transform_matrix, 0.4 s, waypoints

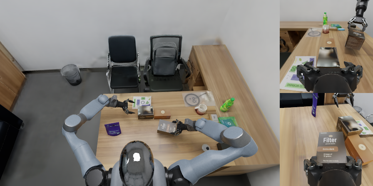R 396 -264 132, 24 62 -75, 96 -26 9, 87. L 584 24 145, 2 -87 -49, -100 -2 -1, 102. Camera -89 -14 1349, 57 0 -82, -1 -100 -1
right matrix: 0.140 0.960 0.244 0.396 0.741 -0.265 0.617 -0.264 0.656 0.094 -0.749 0.132; gripper: 0.087
left matrix: 0.003 -1.000 0.023 0.584 -0.491 -0.022 -0.871 0.024 0.871 -0.008 -0.491 0.145; gripper: 0.102

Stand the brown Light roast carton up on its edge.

right matrix: 0.285 0.925 0.251 0.390 0.650 -0.379 0.658 -0.242 0.704 -0.025 -0.710 0.079; gripper: 0.047
left matrix: 0.004 -1.000 0.022 0.583 -0.492 -0.021 -0.870 0.024 0.871 -0.007 -0.492 0.145; gripper: 0.103
